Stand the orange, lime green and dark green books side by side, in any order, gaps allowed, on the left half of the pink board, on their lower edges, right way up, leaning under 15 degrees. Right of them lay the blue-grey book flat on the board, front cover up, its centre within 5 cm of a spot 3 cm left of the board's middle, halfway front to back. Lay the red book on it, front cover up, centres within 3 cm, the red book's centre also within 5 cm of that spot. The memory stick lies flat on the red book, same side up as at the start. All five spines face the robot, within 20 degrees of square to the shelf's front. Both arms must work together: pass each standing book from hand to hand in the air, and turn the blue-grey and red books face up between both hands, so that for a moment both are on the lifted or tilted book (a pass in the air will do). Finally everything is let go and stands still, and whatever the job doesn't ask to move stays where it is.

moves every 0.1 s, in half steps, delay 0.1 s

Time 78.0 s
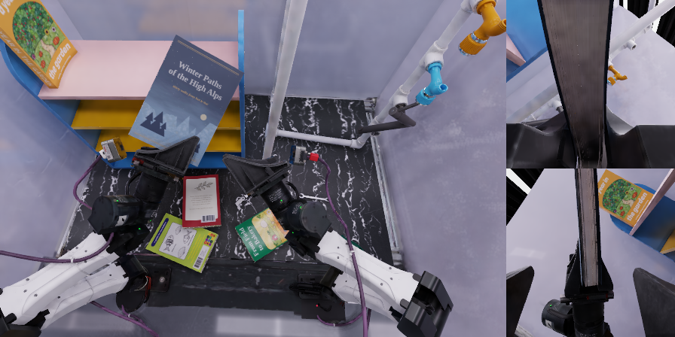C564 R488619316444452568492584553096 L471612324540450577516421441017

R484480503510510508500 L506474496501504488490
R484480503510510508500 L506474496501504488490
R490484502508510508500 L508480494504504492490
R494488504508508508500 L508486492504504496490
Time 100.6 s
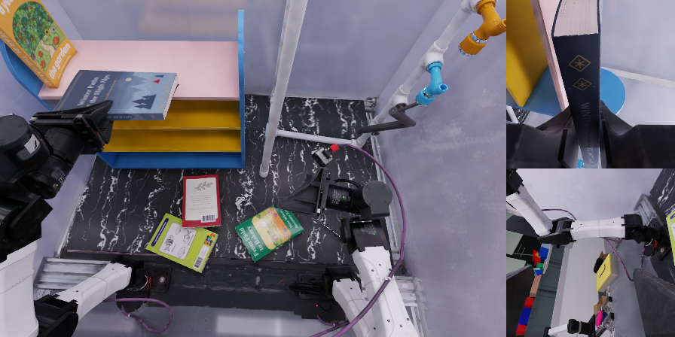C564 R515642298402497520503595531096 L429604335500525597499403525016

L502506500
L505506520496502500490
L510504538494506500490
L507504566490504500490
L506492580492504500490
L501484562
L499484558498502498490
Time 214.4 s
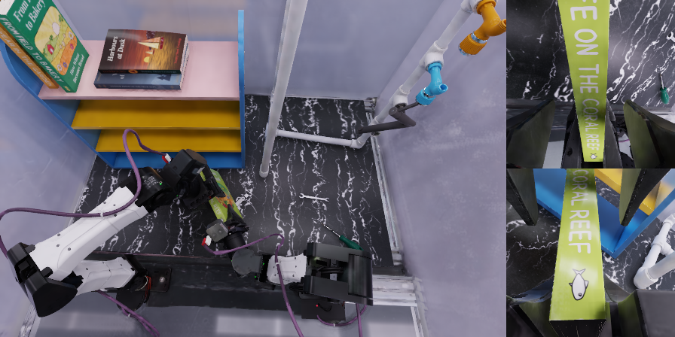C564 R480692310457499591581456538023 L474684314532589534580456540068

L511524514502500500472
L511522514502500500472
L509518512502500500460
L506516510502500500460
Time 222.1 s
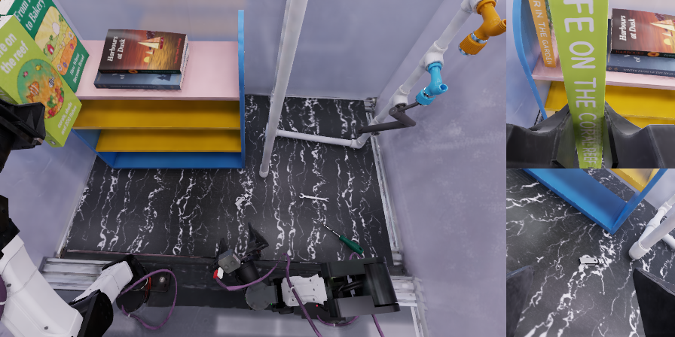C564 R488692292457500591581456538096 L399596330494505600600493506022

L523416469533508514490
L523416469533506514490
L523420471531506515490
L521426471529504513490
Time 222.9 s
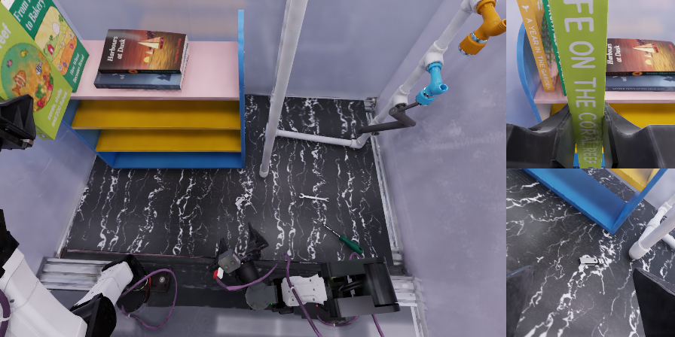C564 R488692292457500591581456538096 L403585325499488599600500501022

L489516515494498496490
L491520512492498494490
L490520508494498496490
L490518508494498496490
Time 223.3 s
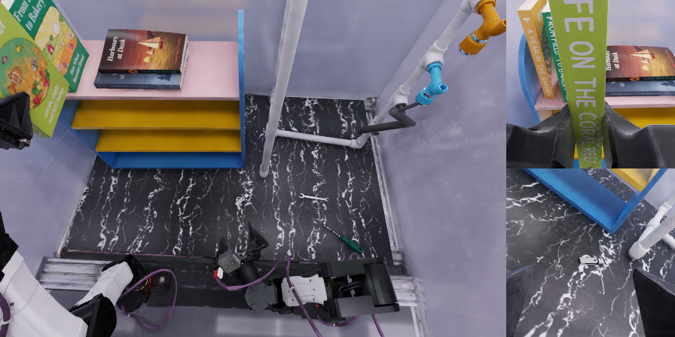C564 R489692292457500591581456538096 L404583325500486599600501501022

L492518506494498496490
L496516506494498496490
L498516506494500496490
L498514504496500496490
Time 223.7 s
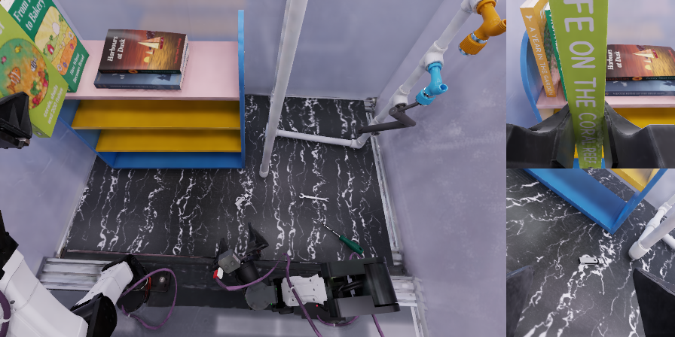C564 R489692292457500591581455538096 L403583325498487599600501502022

L498510504
L500506502
hold
L500496498
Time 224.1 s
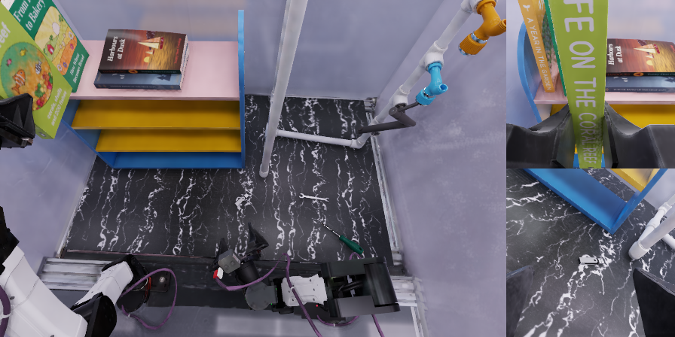C564 R489692292457500591581455538096 L402586327498490599600499502022

L500496498
L502496498
L502496498
L493488518504494502490
L482480539508490504490
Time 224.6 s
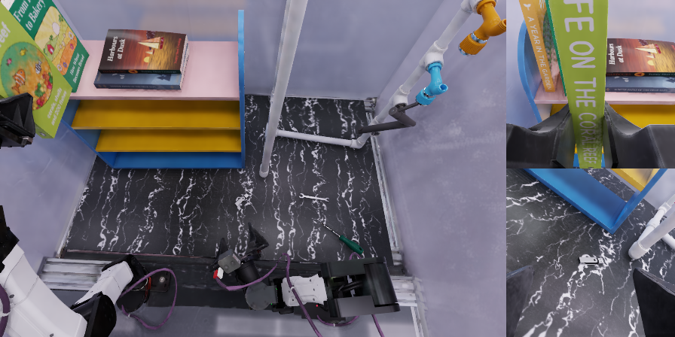C564 R489692292457500591581455538096 L402586327498490599600498502022

L483476567508492504490
L484470585510492504490
L482472579508492506490
L488468577510494506490
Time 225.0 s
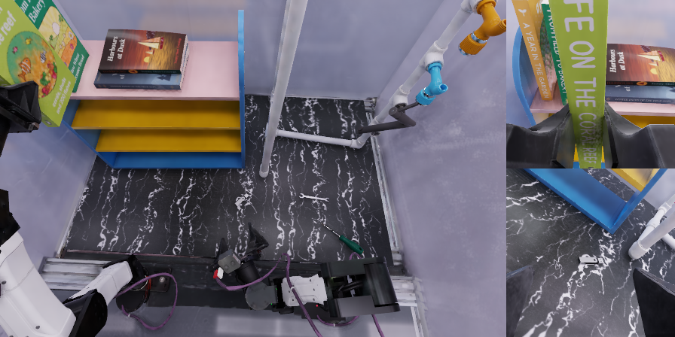C564 R489692292457500591581455538096 L401587336497491600600496503022

L491460570512496507490
L502438542521498511490
L508428546525502511490
L507432554525502511490
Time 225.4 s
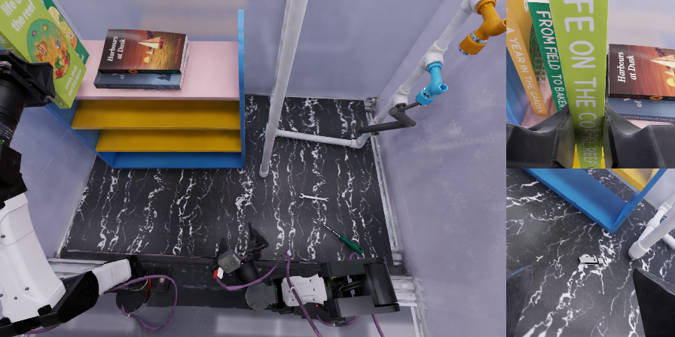C564 R489692292457500591581455538096 L399591351495497600600495505022

L504440542521500511490
L502448550520502509490
L502454550520502509490
L502460540522502509490
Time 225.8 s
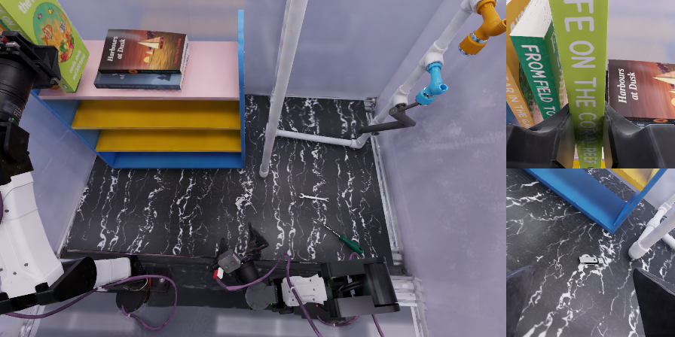C564 R489692292457500591581455538096 L399590361496495600600496504022

L505466530525502511490
L505484514523502511490
L504502506520502509490
L506510496516502509490
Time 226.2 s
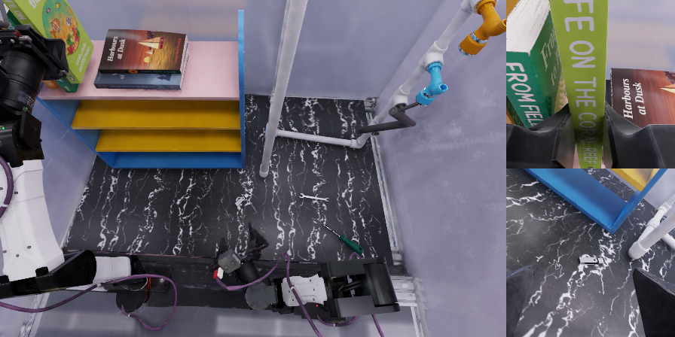C564 R489692292457500591581455538096 L399594369496493600600496504022

L507494484520502509490
L509468478524502509490
L507476480518502509490
L507482482514502507490
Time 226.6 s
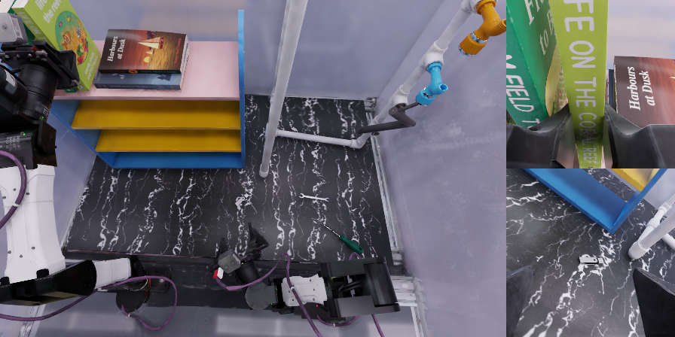C564 R489692292457500591581455538096 L398601370496492600600496504022

L507488484510502508490
L507490484508502508490
L507494484506502506490
L507500486504502506490
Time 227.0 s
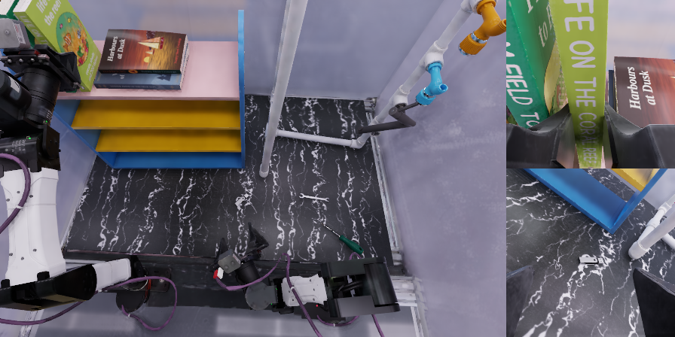C564 R489692292457500591581455538096 L398602370496489599600497503022

L505504486500502506490
L505510488
L505508488
L505508488
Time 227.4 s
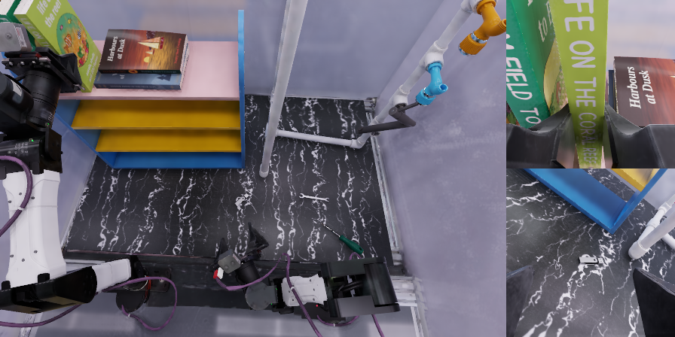C564 R489692292457500591581455538096 L399602370496487599600497503022

L506506490
L506506490
L506506490496502504490
L506508490496502504490
L506508490
L506506492
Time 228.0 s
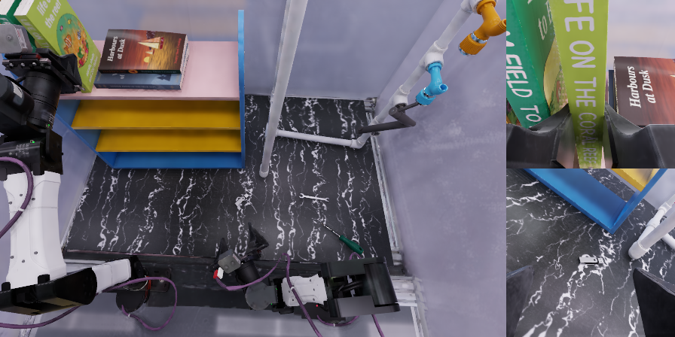C564 R489692292457500591581455538096 L399602369496487599600498503022

L504506496
L504506500
L502506500
L502506500
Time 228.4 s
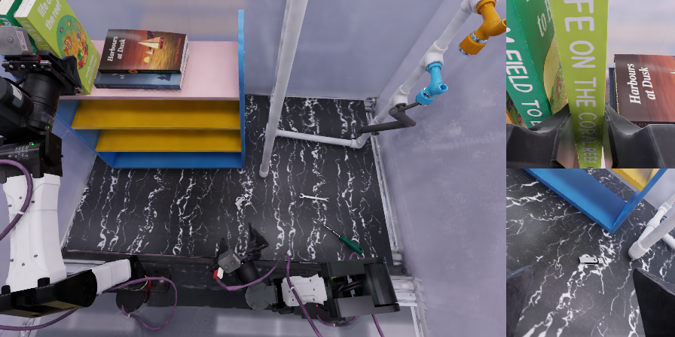C564 R489692292457500591581455538096 L399602368496487599600499504022

L502506500
L502506500
L502506500
L502506500
L502506500
L502506502
L502506502
L502506502
L502506502
L502506502
L500504502
L500504502
L500504502
L500504502
L502504502498500500514
L504502502498500500512
L506502492498500500514
L503494482
L498484466506498500500
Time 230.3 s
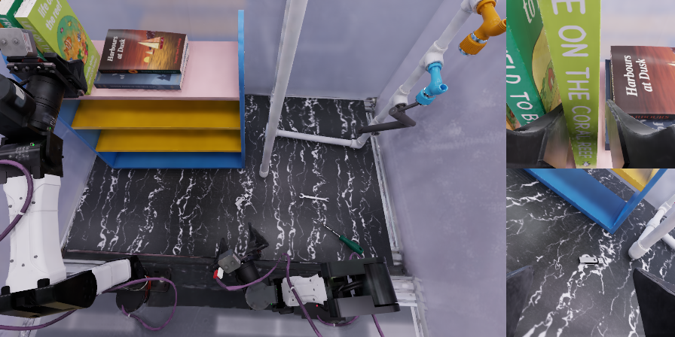C564 R489692292457500591581455538096 L400605368498491600600499502034

L498480452508498502500
L495486442506496502505
L495496438504496500505
L491496434502496500508
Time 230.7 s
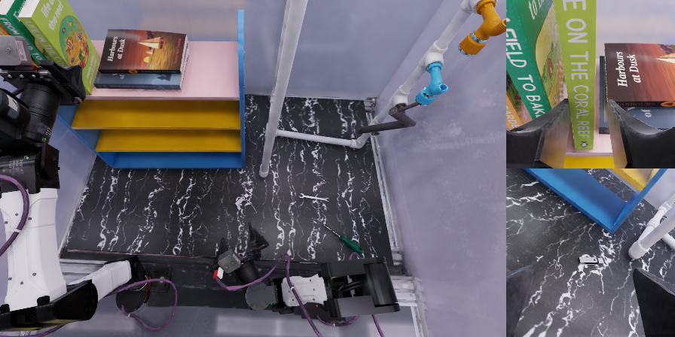C564 R489692292457500591581455538096 L402602360499489599600499501038

L487498437502496500505
L483496445
L484502465
L486488467
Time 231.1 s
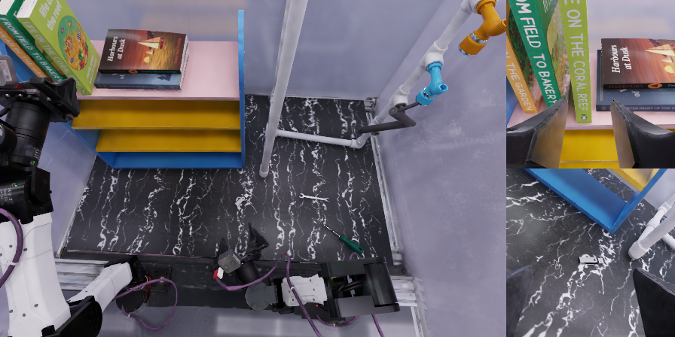C564 R489692292458500591581455538096 L403599348499487599600501501044

L486472463496494496500
L485472473498494496500
L485468481502494498500
L484488499
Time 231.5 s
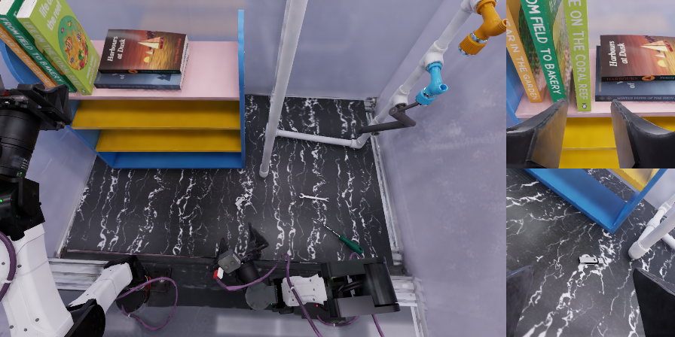C564 R489692292458500591581455538096 L403596342500489599600500500044

L482500509500494498500
L482496511502494498500
L480490511504494498500
L482488509504494500500
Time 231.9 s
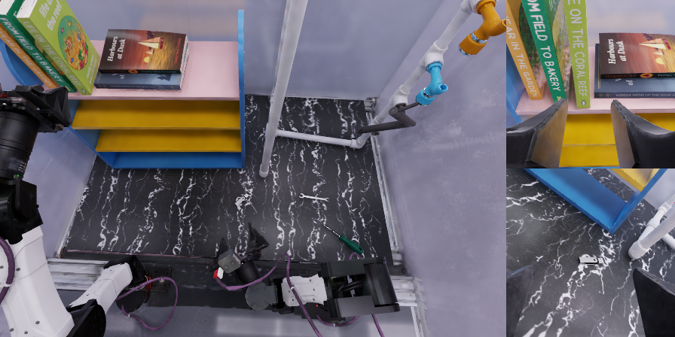C564 R489692292458500591581455538096 L403597341499490600600500501044

L488486507506496500500
L496482502508498502500
L500484498506498502500
L500486496506500502500
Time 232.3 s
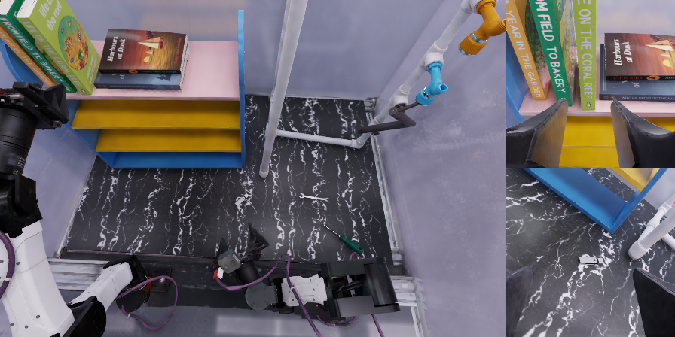C564 R489692292458500591581455538096 L401597343498491600600499502044

L500492496
L500494496
L502498496
hold
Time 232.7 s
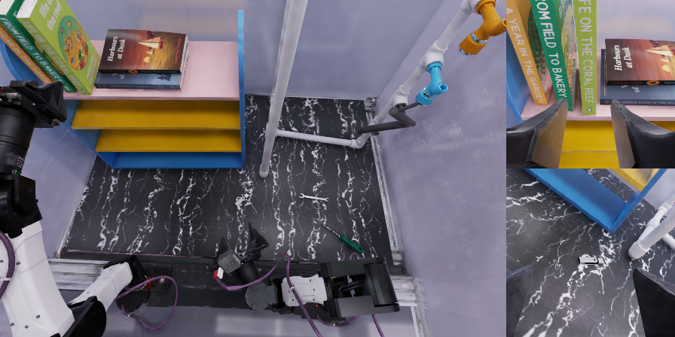C564 R489692292458500591581455538096 L401595343498488599600499502044

hold
hold
hold
L500504502
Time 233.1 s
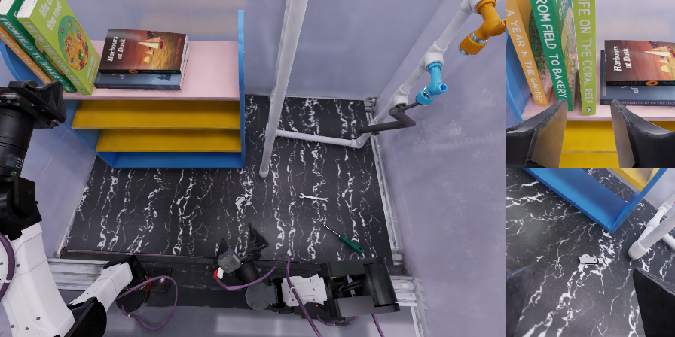C564 R489692292458500591581455538096 L401595342498488599600500502044

L498506504
L498506504
L498506504
L498506504
L498506504
L498504502
L516526501494504500500
L534548500490508500500
L552572498486512503500
L564580491484514505500
L559574487486512507500
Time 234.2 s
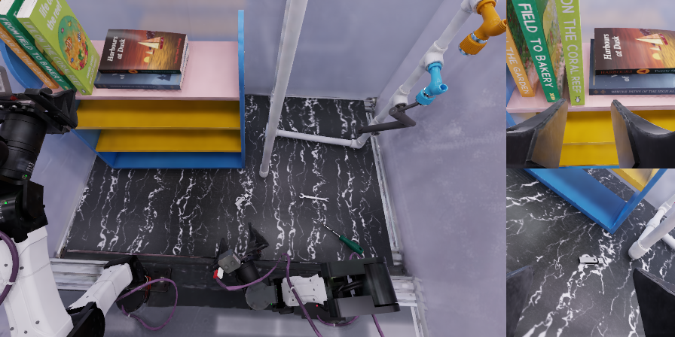C564 R489692292458500591581455538096 L406601342503492600600498497044

L553574485486510509494
L551580488486510511494
L550582492484510511495
L550584492484510511500
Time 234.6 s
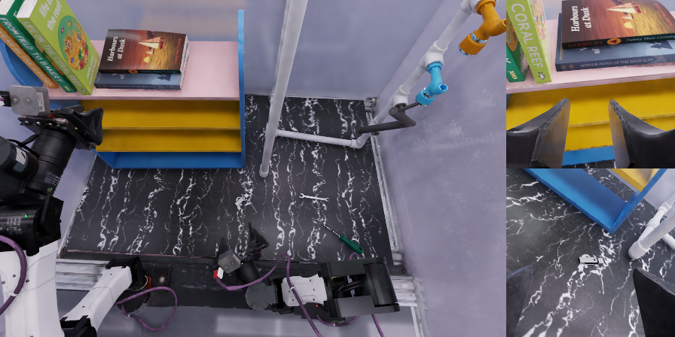C564 R489692292458500591581455538096 L416612339512498599599500488039

L550580492486510511500
L550580492486510511500
L552578490488510511500
L552574492488510511500
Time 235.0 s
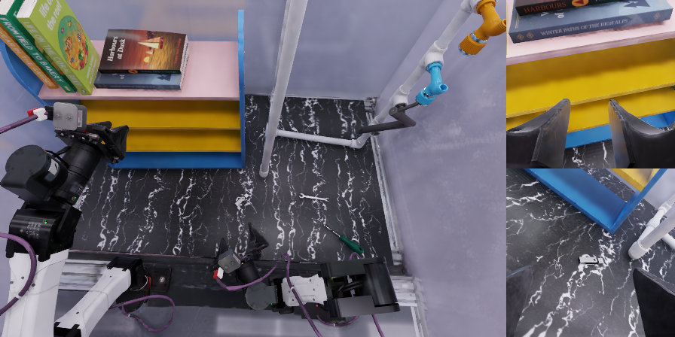C564 R489692292458500591581455538096 L426624338520506598598501480039

L552572492490510510500
L552570492490510510500
L552570492490510510500
L552568492492510508500
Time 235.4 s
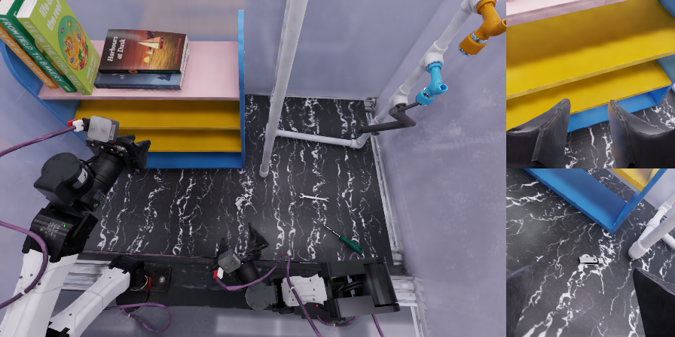C564 R489692292458500591581455538096 L435635336528514595596503471039

L552568492492510508500
L554570491492510508500
L554564491492510506500
L556566491492510506500
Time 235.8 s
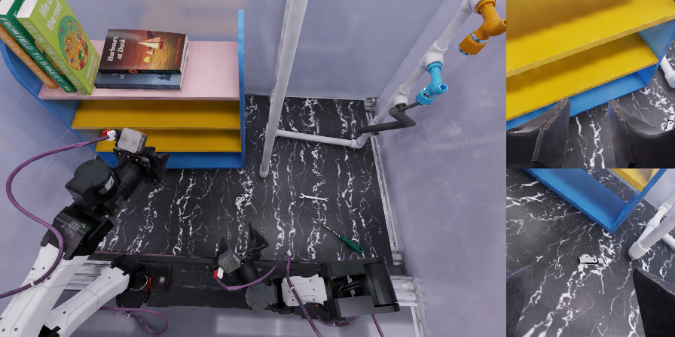C564 R489692292458500591581455538096 L444647333535522591593505463039

L556568493492510504500
L556572493490510504500
L558572493490510504500
L560574493490512504500
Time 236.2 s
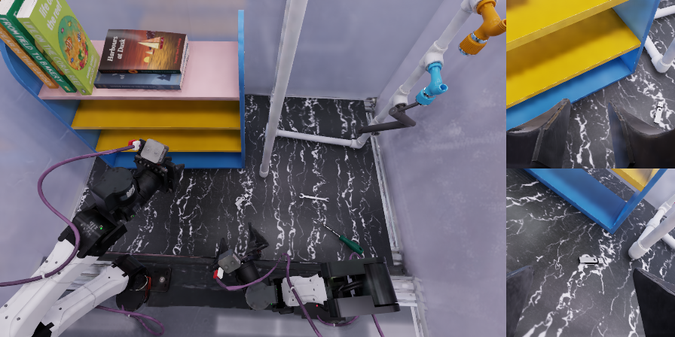C564 R489692292458500591581455538096 L452656331541527587590505456039

L562572491490512504500
L562574491490512504500
L564572489490512502500
L562566491492512502500
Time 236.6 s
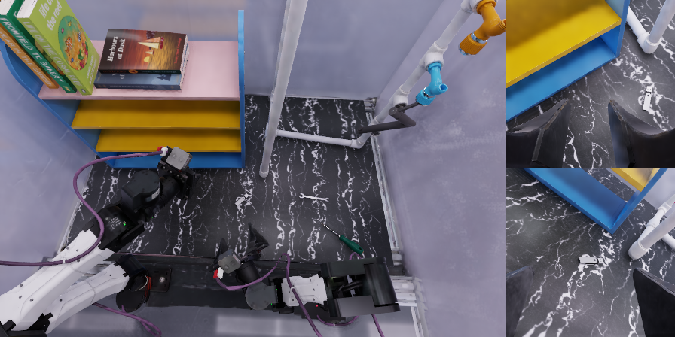C564 R489692292458500591581455538096 L462668330547535581585505448039

L562570489490512502500
L564570489490514502500
L564570489490514502500
L567570487490514502500
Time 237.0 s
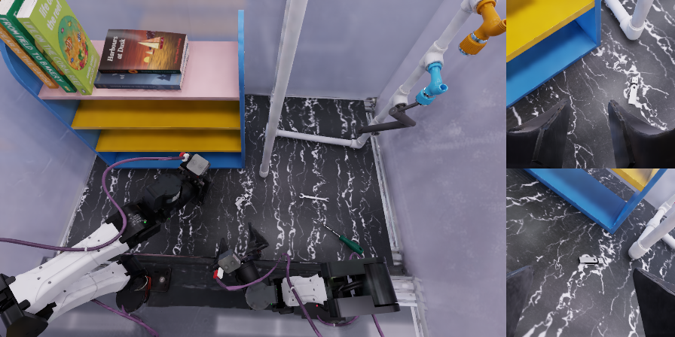C564 R489692292458500591581455538096 L470679328551542575582504442039

L571570485490516500500
L571568483490518500500
L565570481490518500500
L559564481492516500500
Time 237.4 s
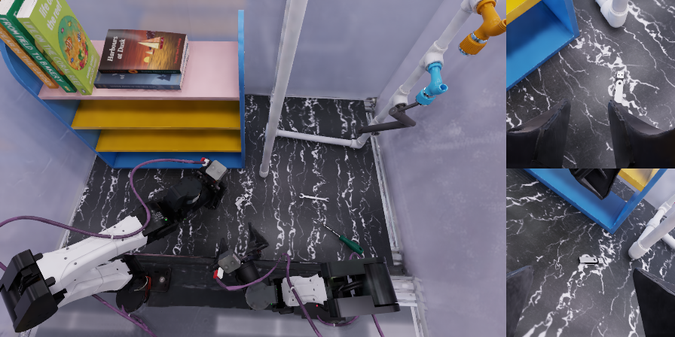C564 R489692292458500591581455538096 L479690327554548569578503437039

L553556479494514498500
L545548480496512498500
L535536482496510498500
L527530485498508498500
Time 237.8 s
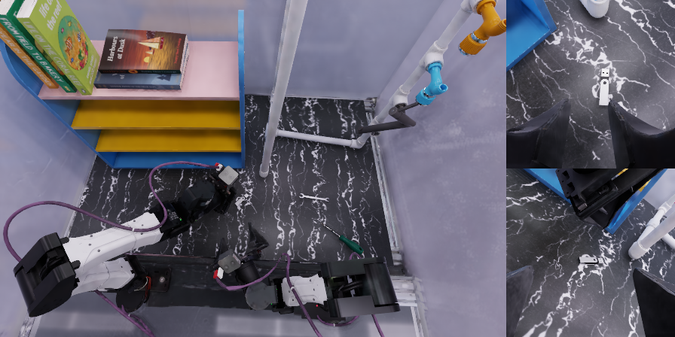C564 R489692292458500591581455538096 L486699326557551564574501433039

L521528485498508498500
L517530485498506498500
L513532483498506500500
L513530483498506500500
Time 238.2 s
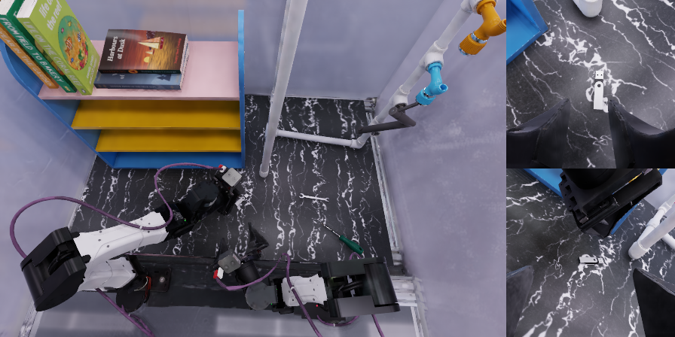C564 R489692292458500591581455538096 L488702326558551563573500432039

L513528483498506500500
L513528483498506500500
L511524483498506500500
L509518484498506500500
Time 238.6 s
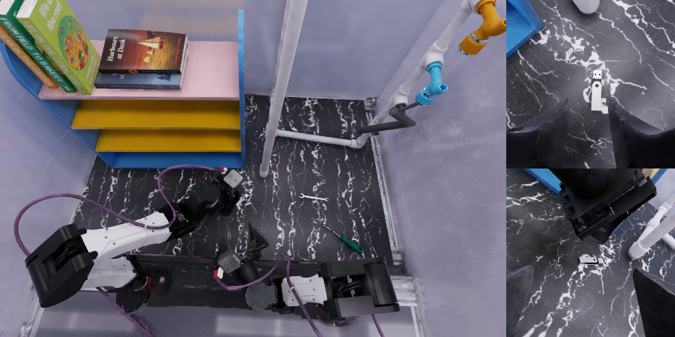C564 R489692292458500591581455538096 L489705326559551562573500432039

L507514484
L507512484
L505512484
L505514484
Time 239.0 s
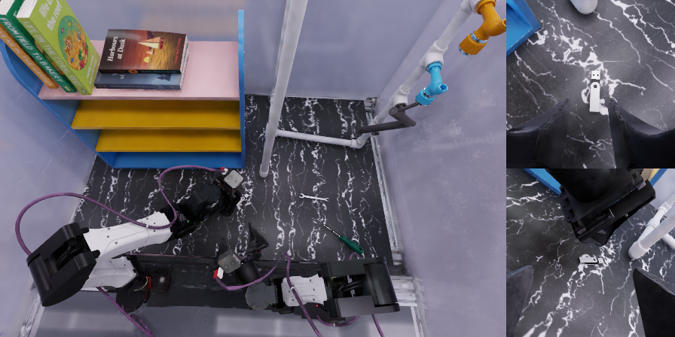C564 R489692292458500591581455538096 L489705326560551562572499431039

L503512486
L502508492
L500504498
hold
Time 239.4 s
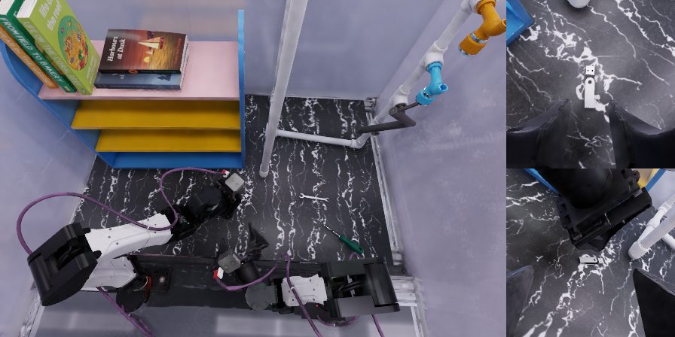C564 R489692292458500591581455538096 L490707324560552560571499430039

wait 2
L502504502
L504510504
L506516506
L506516508
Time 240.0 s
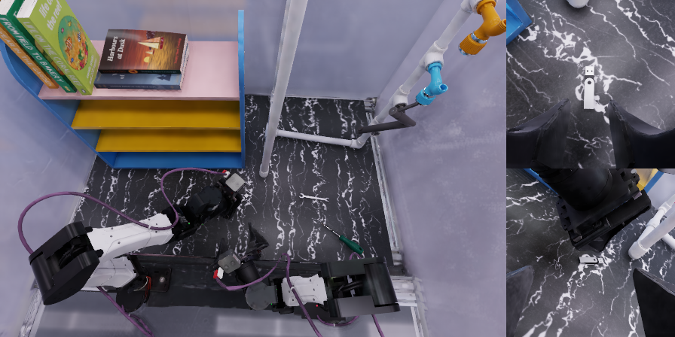C564 R489692292458500591581455538096 L490708324560552560571499430039

L506514508
L506512510
L506512510
L506512510
